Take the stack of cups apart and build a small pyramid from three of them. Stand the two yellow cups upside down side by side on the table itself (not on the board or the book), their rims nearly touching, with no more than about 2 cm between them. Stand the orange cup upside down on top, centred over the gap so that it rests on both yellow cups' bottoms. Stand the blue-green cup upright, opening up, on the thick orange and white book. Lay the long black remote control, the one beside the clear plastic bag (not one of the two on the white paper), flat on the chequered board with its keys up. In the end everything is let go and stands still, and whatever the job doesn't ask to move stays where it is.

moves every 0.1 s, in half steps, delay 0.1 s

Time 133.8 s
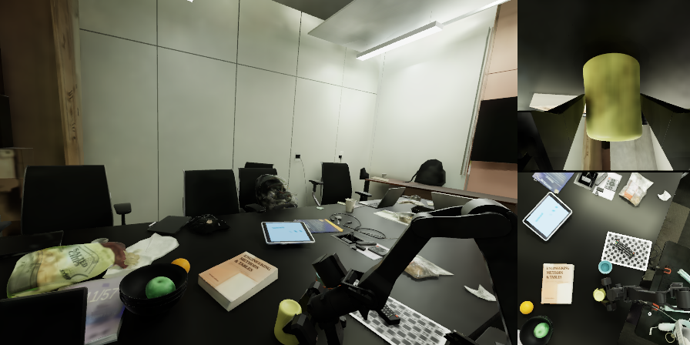C507 R527619379436568536452500412065

R498496501
hold
hold
hold
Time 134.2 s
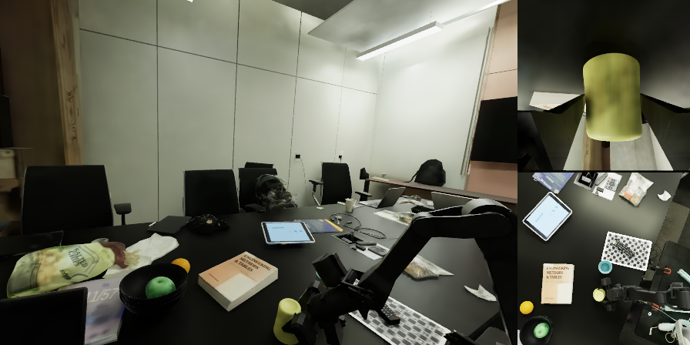C507 R526618380435567536452500412065

R500504500
R500510500
R500514500
R500514500497502499490
R502510499497502499522
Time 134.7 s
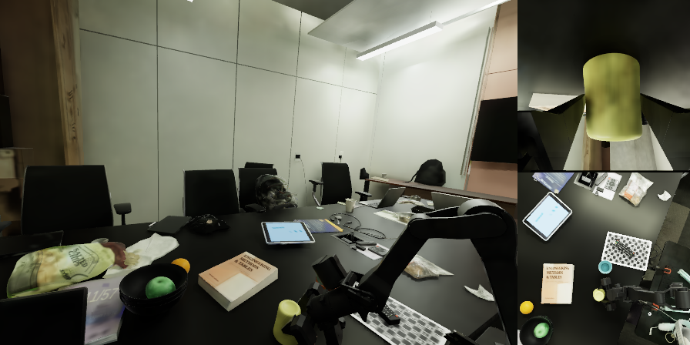C507 R526620380435567536452500412065

R503504501500500500522
R500502500500500500519
hold
hold
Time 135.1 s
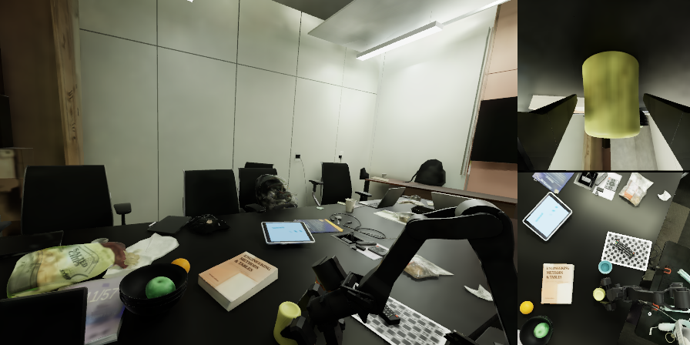C507 R526621380435567536451500413087

hold
hold
R505476497
R512452493
R527428494513490495500
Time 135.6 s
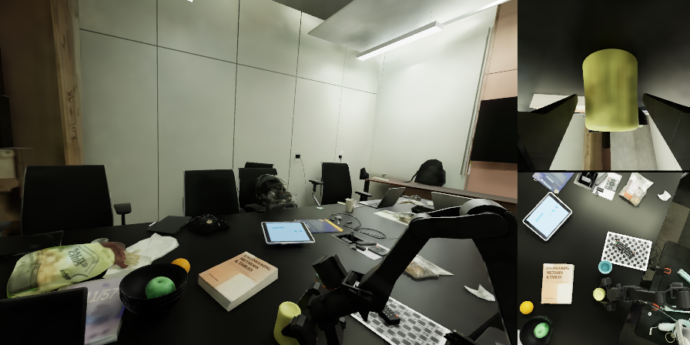C507 R527618379435567536451500413086

R536416496527480492500
R545440507557462479500
R550472515580450467500
R553488521591446458500
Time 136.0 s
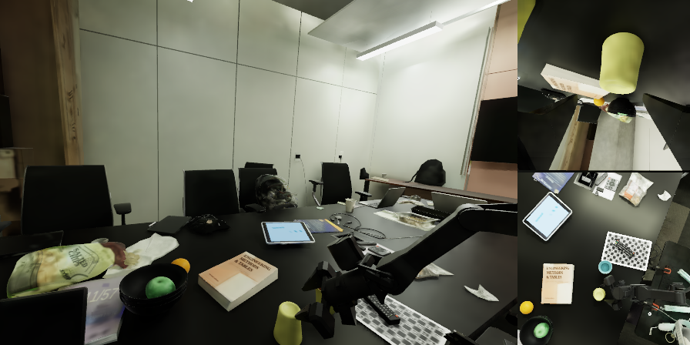C507 R534605380435563541469528409086

R553486521592448455500
R553486521589452450500
R553486521588456448500
R551486522587458442500
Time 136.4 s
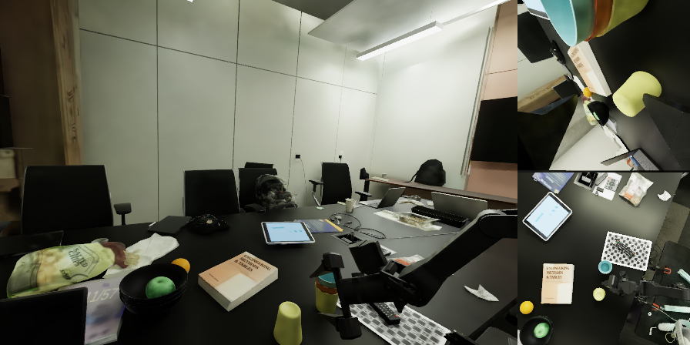C507 R545602384436554555517579442086

R551486522586462440500
R550486520586464433500
R550486520585466431500
R550486520582470429500
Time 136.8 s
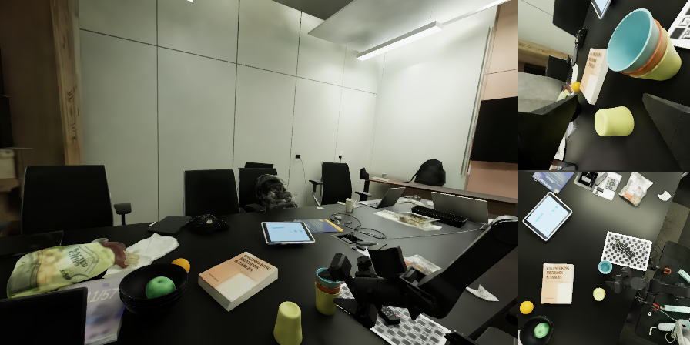C507 R555598388441544568561579502086

R550486520581474424500
R547488517572478425500
R545488518565484429500
R532492512545490449500
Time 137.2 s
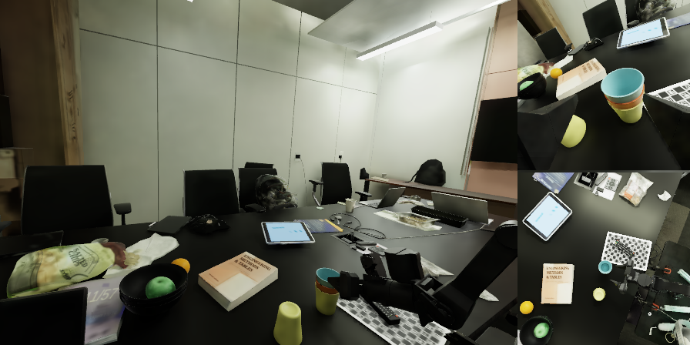C507 R564595392447533578585526546086

R520494507530494467500
R508498502513496486500
R503500501504498495500
hold
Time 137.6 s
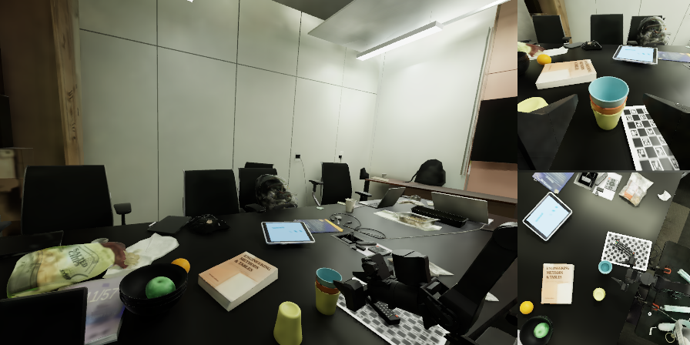C507 R568594393451529582585499552086

hold
hold
hold
R491508517
R479516532
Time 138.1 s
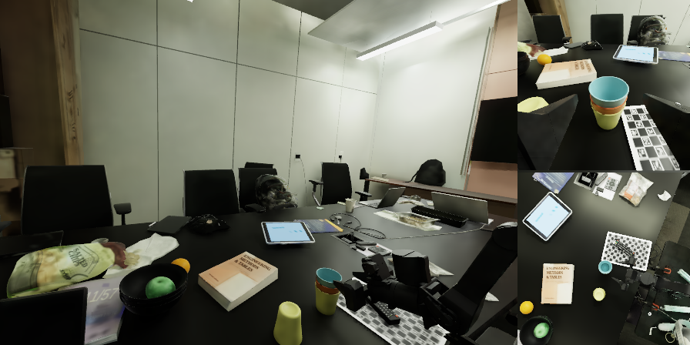C507 R567595394450529582585499552086

R469520547
R468524553
R472520548
R478516535
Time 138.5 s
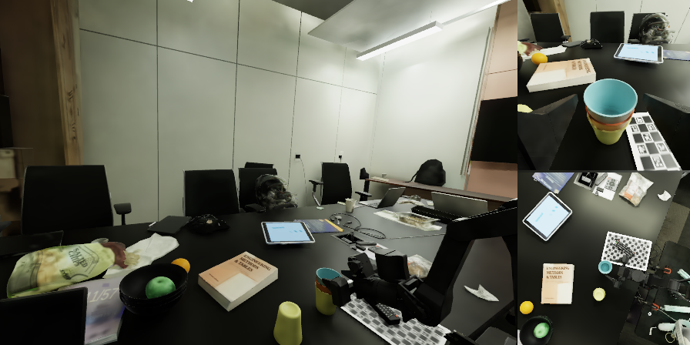C507 R562599403450529582585499552086

R487510519500500500468
R495502507500500500468
R499500503500500500480
R501500502500502500481
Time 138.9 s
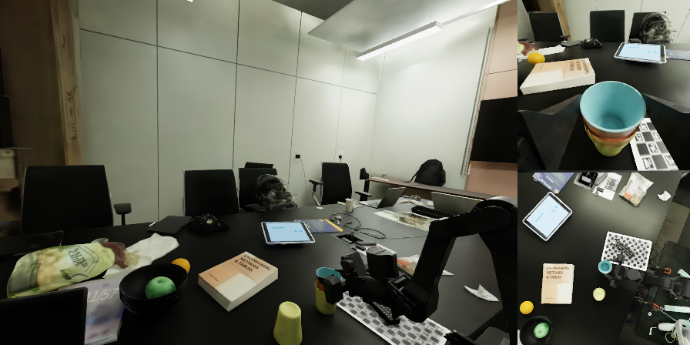C507 R560601406450529582585499552073

R500500500500502500481
R497500499500500500481
hold
hold
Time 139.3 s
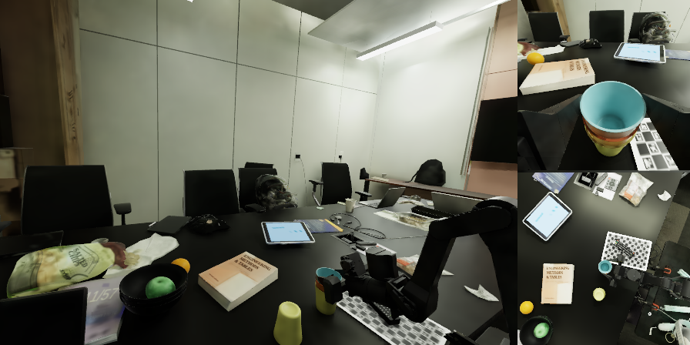C507 R560601406451529582586499552073

R500476500
R502454499
R500420500
R500396500
R465410511503496501490
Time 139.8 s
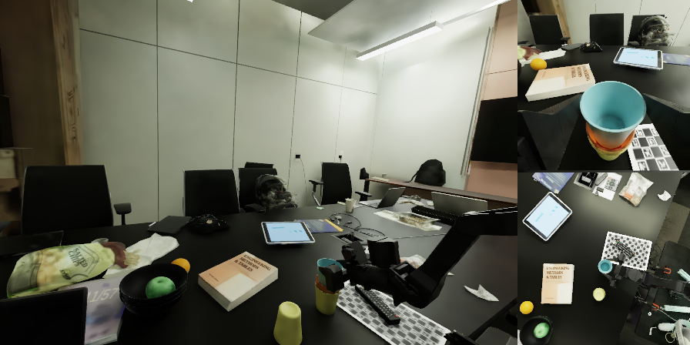C507 R560589406451530582586499552073

R432438522501492502490
R397476533500488500490
R385502540500486500490
R374518541500486500490
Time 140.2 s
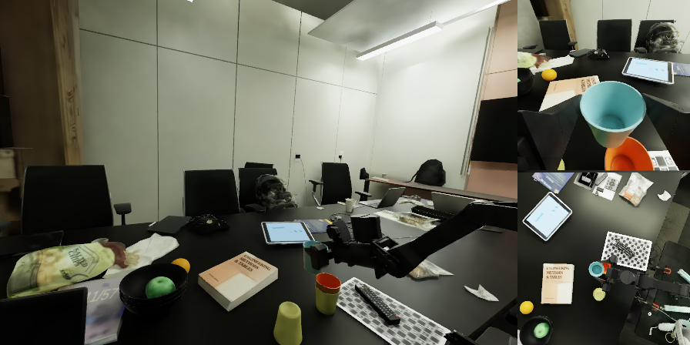C507 R545580411446529579582499557073

R375520543501486502490
R375522543501486502490
R377526542501486502490
R377530539500486500490
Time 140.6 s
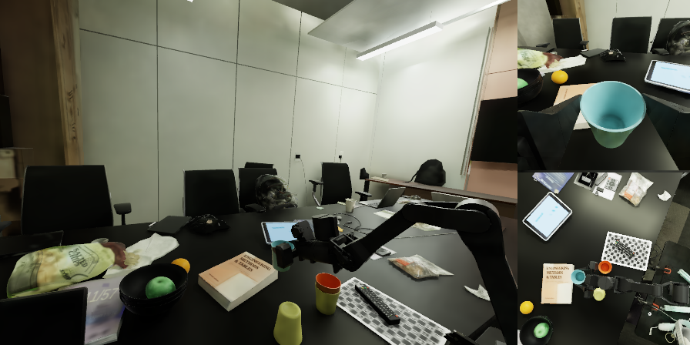C507 R520585420438529573576500565073

R377532539502484499490
R398540539502488499490
R414548535500492500490
R448542522
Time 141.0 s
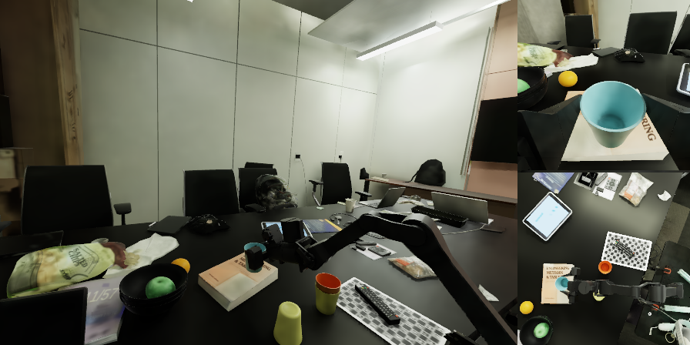C507 R497593427432529567570499572073

R474532515
R491516505
R497502504
hold
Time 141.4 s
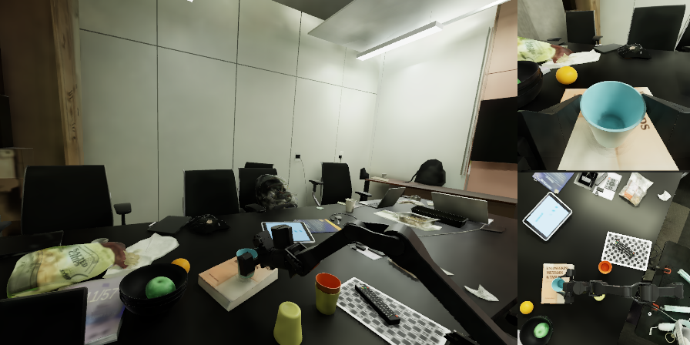C507 R492600430431530566569499573073

R501496502
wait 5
R500504500
R501508502
R502510503
R502514503
R501508502500500500514
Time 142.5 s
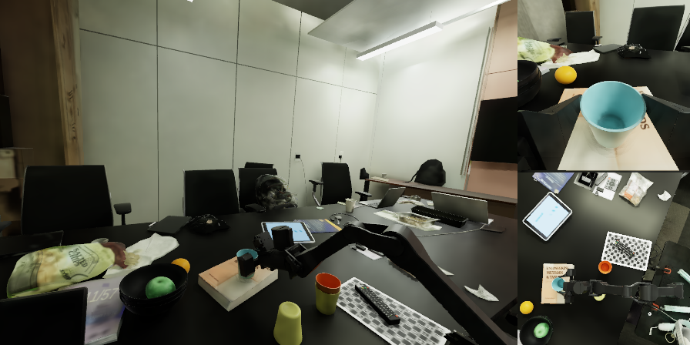C507 R493601430431530566569499572073

R501504502500500500514
R500502500500500500512
hold
hold
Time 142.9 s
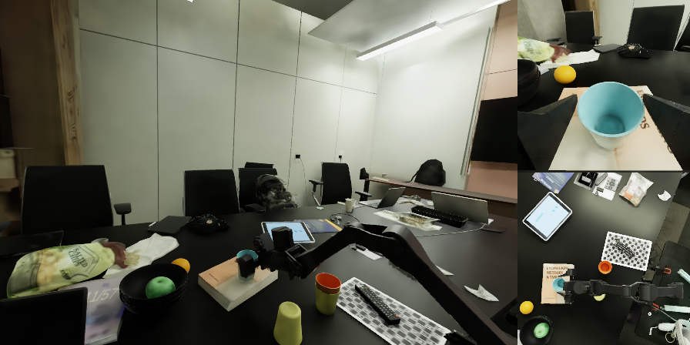C507 R493601430431529566569499572086

hold
hold
R514488488
R527472475
R560462455500502500500
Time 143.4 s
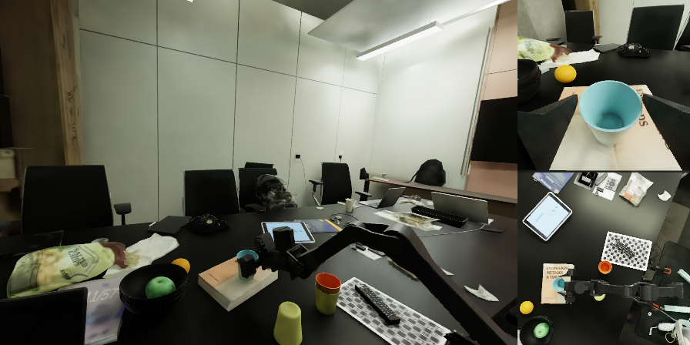C507 R494600429431530566569499572086

R588458441500504500500
R610482438500510500500
R620502444500514500500
R623518445499514498500
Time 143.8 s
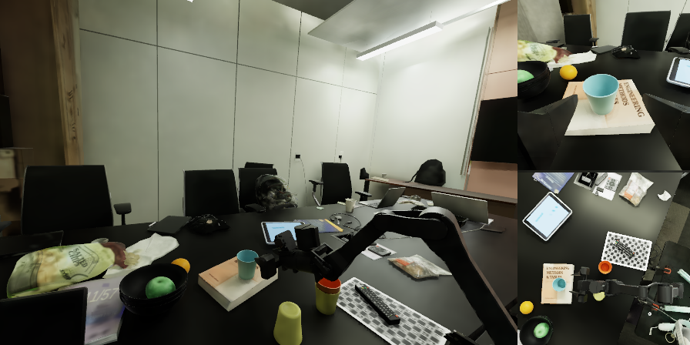C507 R512594418434529569572499569086

R622516447500514500500
R622514447500514500500
R621514446500514500500
R622514447499514498500
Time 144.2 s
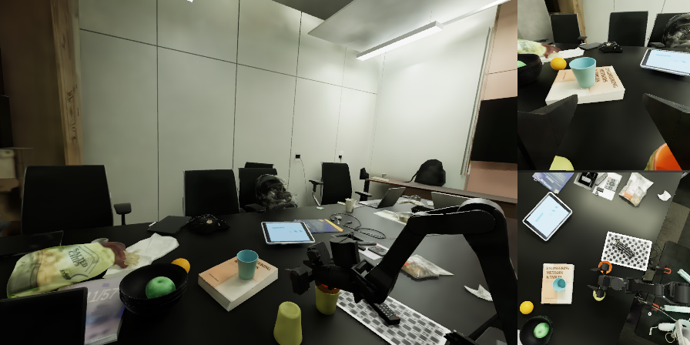C507 R537597407441529575579499562086

R621514446500514500500
R610512452500512500500
R597510457500510500500
R564506471500506500500
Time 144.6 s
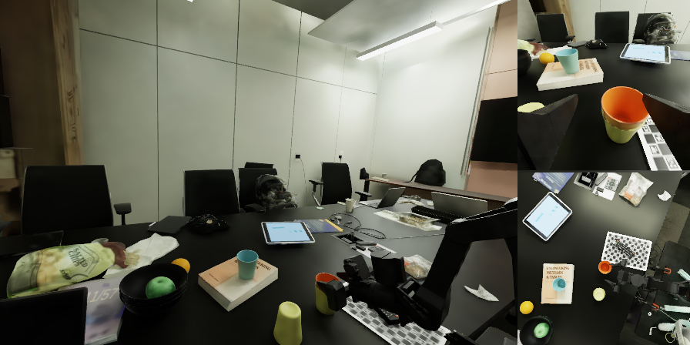C507 R560599397449529581584500554086

R542504481
R517500493
R506500499
hold
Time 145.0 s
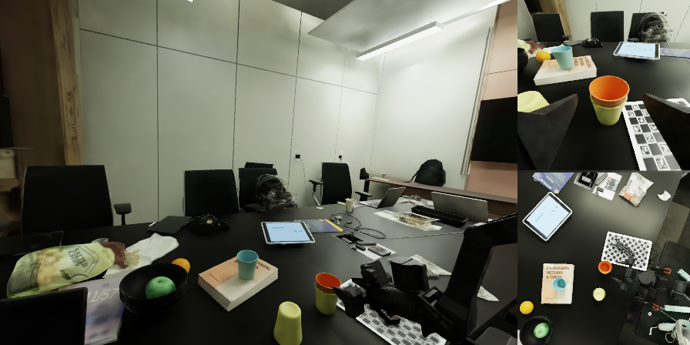C507 R567599394450529582585500552086

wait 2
R491510517500502500500
R485518534
R475522549
R469524554
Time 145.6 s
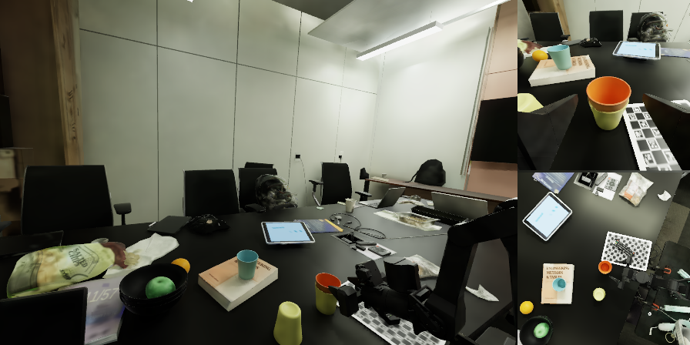C507 R565602398451529582586499551086

R471520546
R478516535
R487508519500500500468
R495502507500500500468
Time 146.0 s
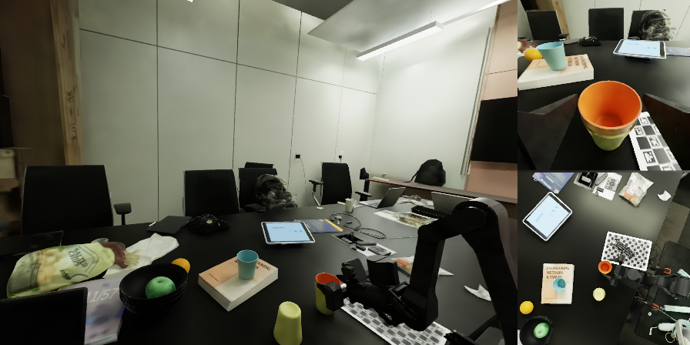C507 R560605406451529582586499551080

R498500501500500500480
R500502500500500500481
R501500502500500500481
R500500500500500500481
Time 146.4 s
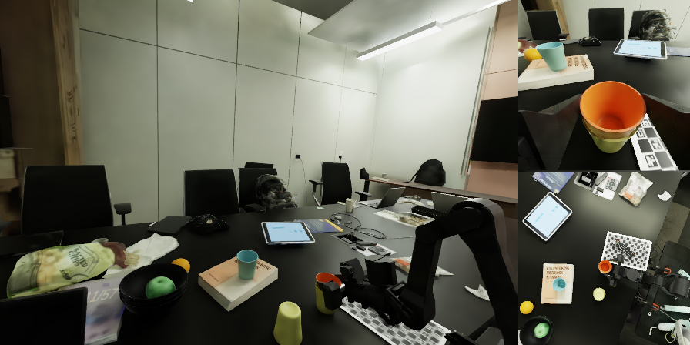C507 R560605407451529582586499551073

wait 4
R500472500
R502446499
R500408500
R499386498
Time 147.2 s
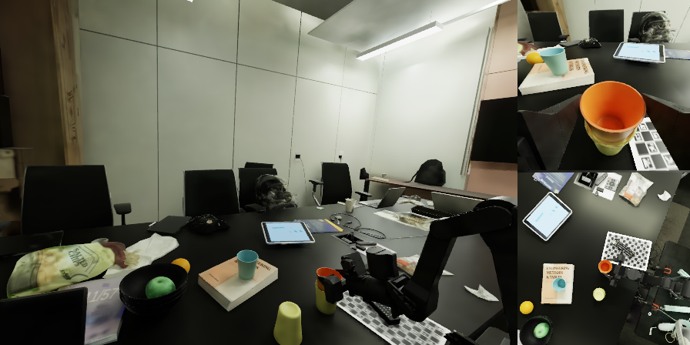C507 R560598407451530582586499551073

R468418463480488486490
R437462425459474472490
R414506397446464457490
R409518391445462451490
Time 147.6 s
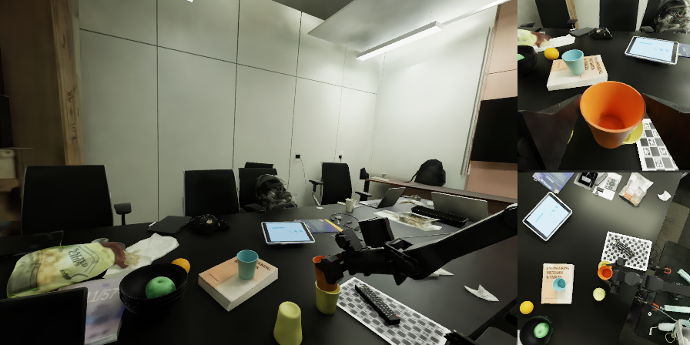C507 R552586397448550569579499561073

R407534387447462447490
R410544390451462445490
R414558397458464446490
R419568401462466445490
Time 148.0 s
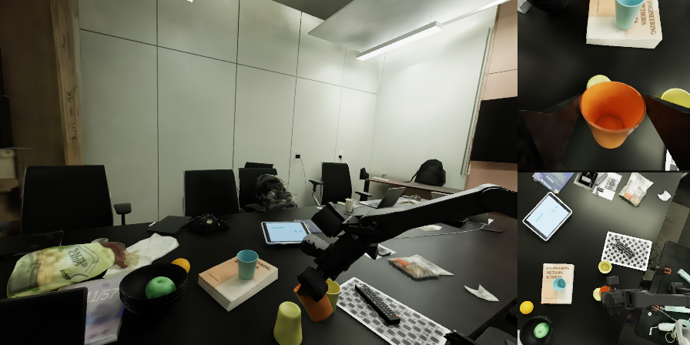C507 R533593375460586531560499580073

R421578404469468444490
R422578406470468443490
R435574422477472447490
R449570437481478451490
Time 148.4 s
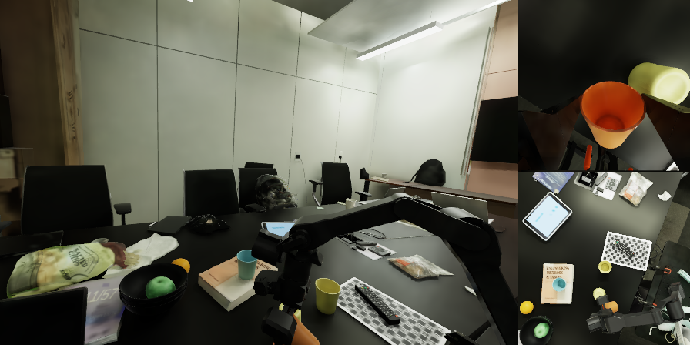C507 R517609356493600504539499592073

R472552467488488466490
R490536487491496475490
R498516501496500489490
R498504501
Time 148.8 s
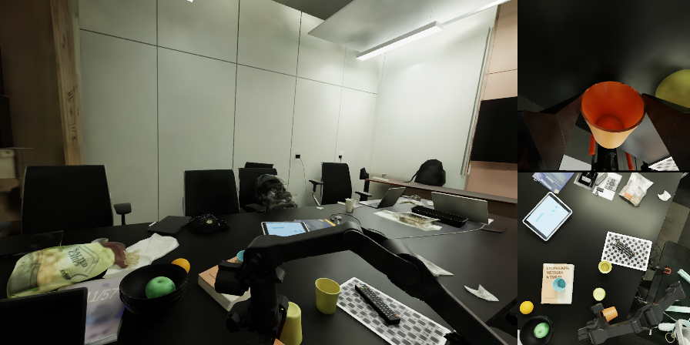C507 R512619350516599496532499595073

hold
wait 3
R500506500
R500510500
R499512503
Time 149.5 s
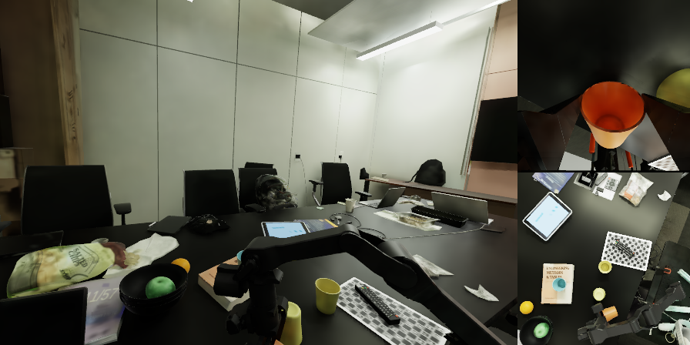C507 R512620350517598495532499595073

R498512501
R500508500500500500514
R500502500500500500513
R502500499500500500512
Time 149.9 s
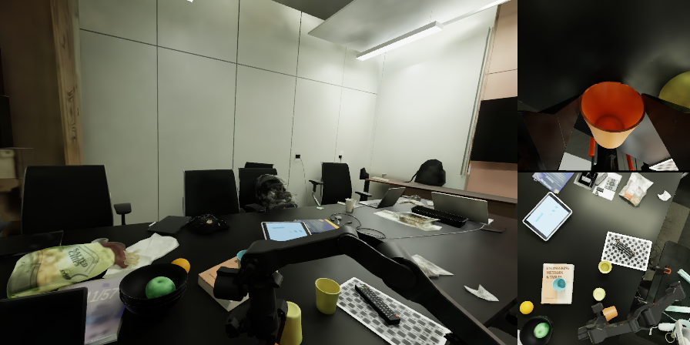C507 R512622350517599495532499595081

hold
hold
hold
hold
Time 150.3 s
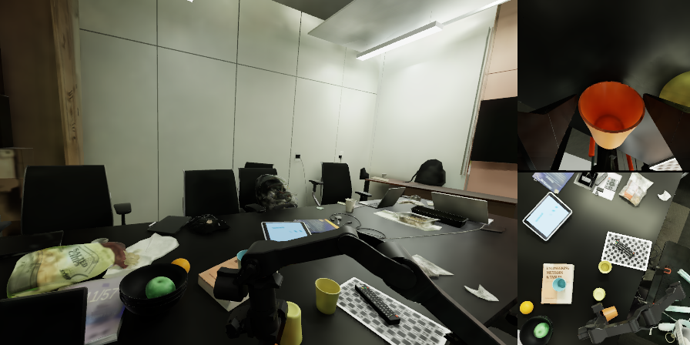C507 R512622350517599495532499595086

hold
R498480501504500511500
R498462501507500521500
R511432512515504547500
R525410525524510567500
R563440552528524569500
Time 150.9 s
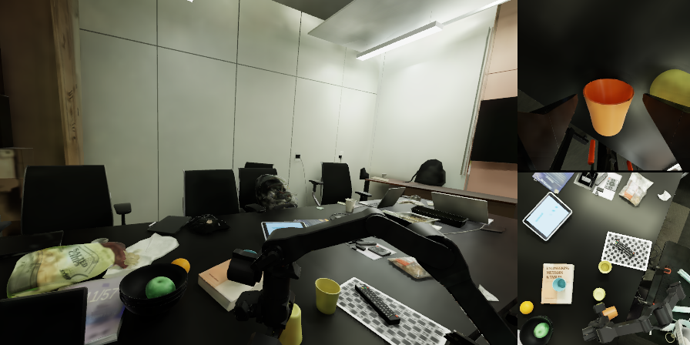C507 R513612351494600503534499594086

R589478576528534562500
R609502588529540555500
R608500586532540553500
R606498583537538550500
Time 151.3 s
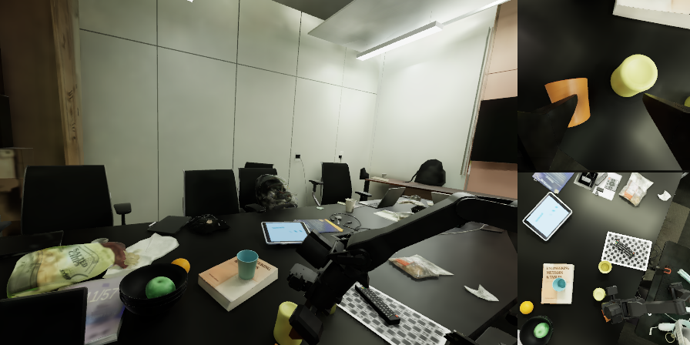C507 R531606366457586529554499584086

R607496584540538546500
R609496583542538543500
R609494583544538542500
R593494572540532535500
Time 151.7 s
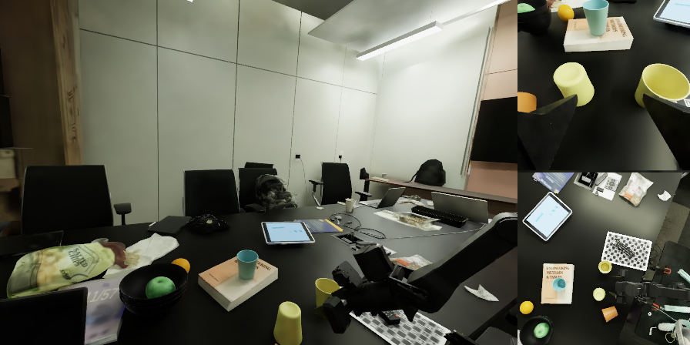C507 R553605383446556563576499566086

R578494557535526526500
R551496538525516516500
R533500523515510510500
R512498509507504505500
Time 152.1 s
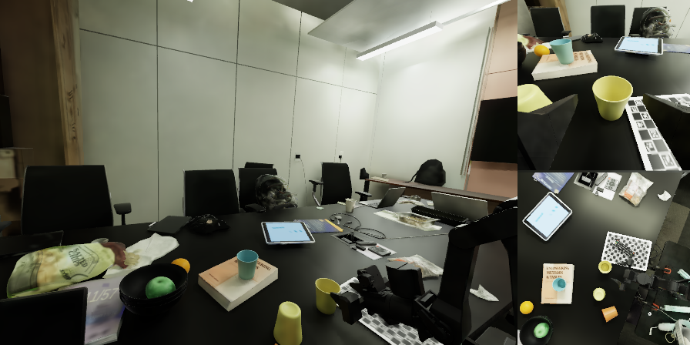C507 R567604394451531581585499552086

R505502502
hold
hold
hold
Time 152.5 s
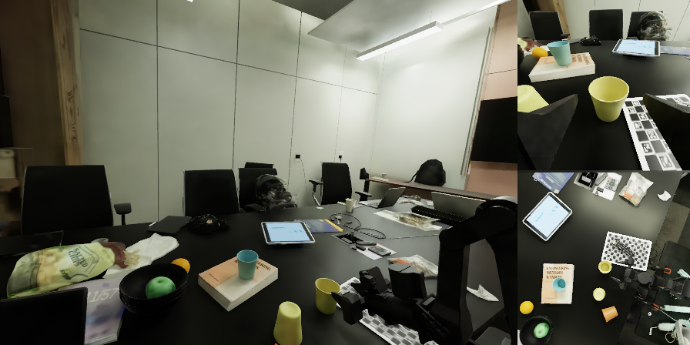C507 R568604394451529582586499551086

hold
R491508517
R481516531
R472520548
R469524554
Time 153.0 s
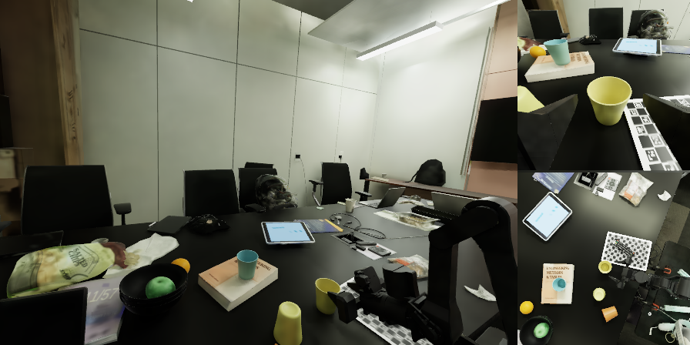C507 R565606398451530582586499551086

R473520545
R478516535
R487510519500500500468
R496502509500500500468
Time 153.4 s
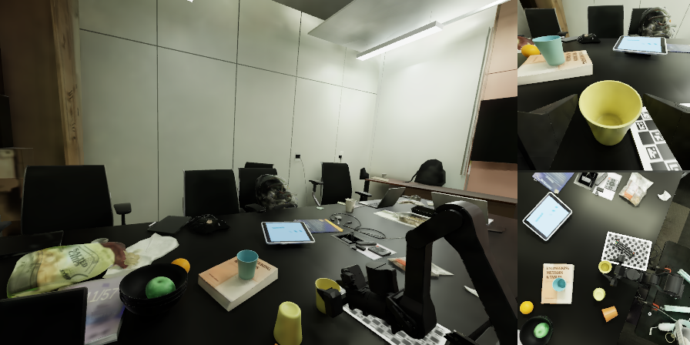C507 R561610406451530582586499551081

R499500503500500500479
R500500500500500500481
R500498500500500500481
R500500500500500500481
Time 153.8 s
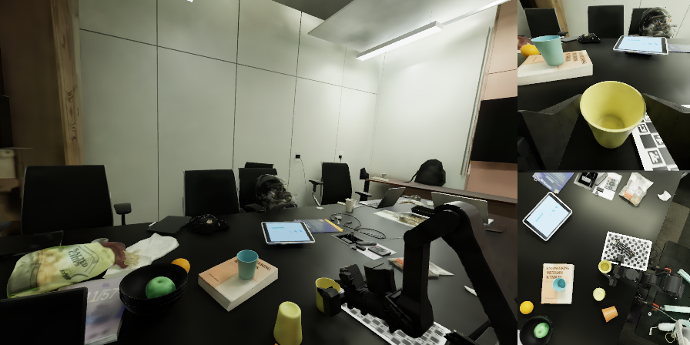C507 R560610407451530582586499551073

hold
R500490500482500489490
R499480498462500478490
R500490496430500457490
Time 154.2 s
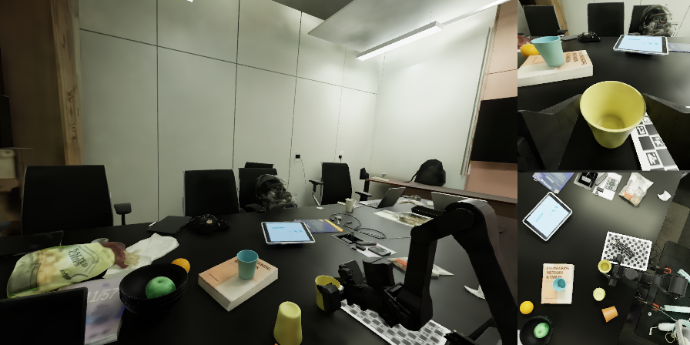C507 R560609407453538580586499551073

R502498495410500445490
R504510491397500436490
R502516492398500438490
R503530494406500443490
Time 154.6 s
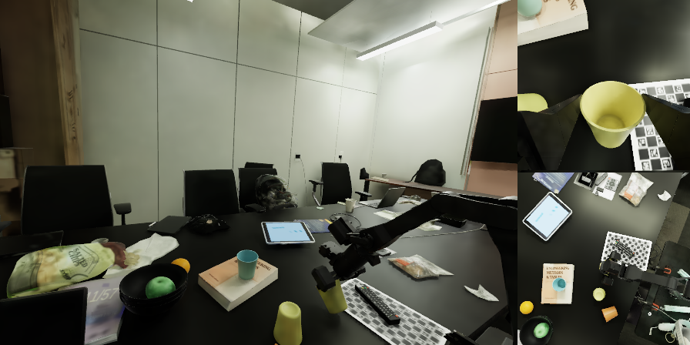C507 R560610407478590538586499552073

R505540493413500448490
R503538496444500465490
R502532499469500481490
R499518503490500494490
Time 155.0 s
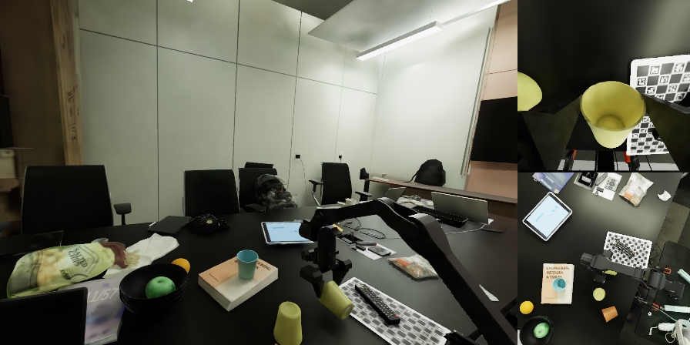C507 R561618406508599489585499552073

hold
hold
hold
hold
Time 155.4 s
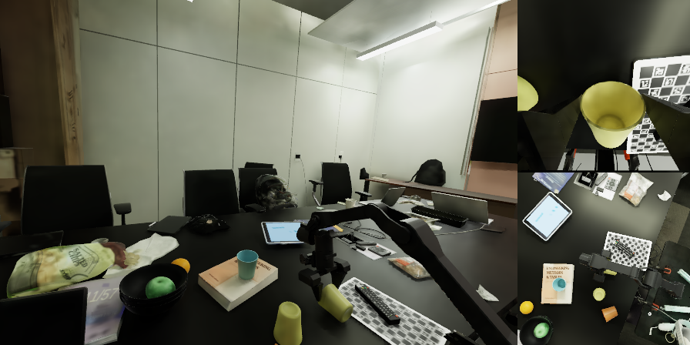C507 R561620405510598486585499552073

R501504502
R501510502
R501512502
R501516502
R501510502500500500514
R500506500500500500513
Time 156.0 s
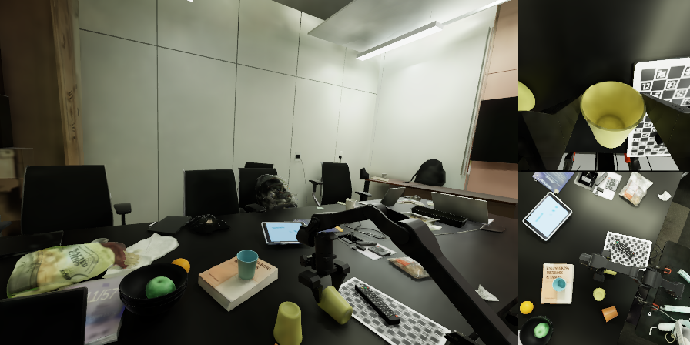C507 R561622406510599486585499552074

R500502500500500500512
hold
hold
hold
